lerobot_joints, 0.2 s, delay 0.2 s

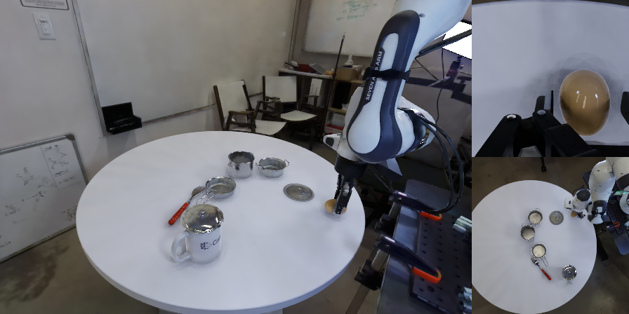R joints -16 30 2 -158 12 189 -42, 330 -97 31, 0 0 -100, -28 96 0, 63. Camera 243 527 463, 53 -71 -47, -79 -62 5
{"j1.pos": -16.1, "j2.pos": 29.5, "j3.pos": 2.1, "j4.pos": -158.4, "j5.pos": 11.7, "j6.pos": 188.5, "j7.pos": -41.9, "grip.pos": 71}

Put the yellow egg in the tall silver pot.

{"j1.pos": -16.1, "j2.pos": 31.4, "j3.pos": 2.1, "j4.pos": -156.9, "j5.pos": 11.7, "j6.pos": 189.0, "j7.pos": -42.3, "grip.pos": 71}
